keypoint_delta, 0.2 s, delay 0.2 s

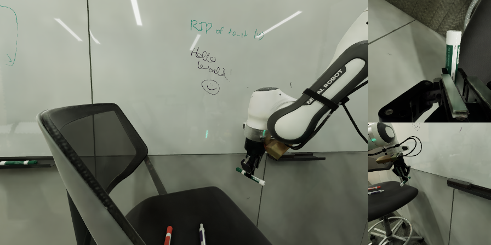R 285 286 574, 6 97 23, -76 19 -62, 18. Camera 403, 1 15 99, 100 -5 0

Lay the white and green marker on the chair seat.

R441520464493507469516499496
